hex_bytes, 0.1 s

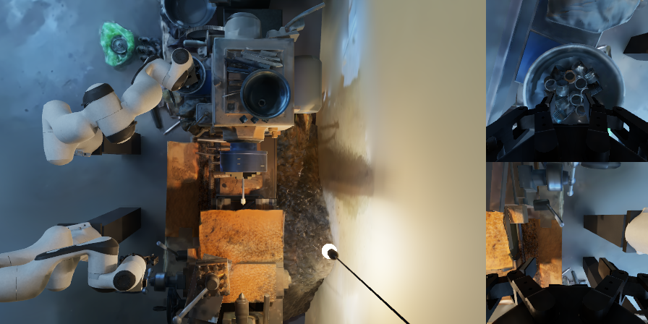R -370 1672 -392, -5 100 1, -100 -5 2, 85. L -214 1991 426, -2 100 -1, -92 -2 -38, 40. Camera 1981, 3 100 0, 100 -3 0

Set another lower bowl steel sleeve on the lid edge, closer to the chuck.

8008008008008008000037FC7FD81080080080087A
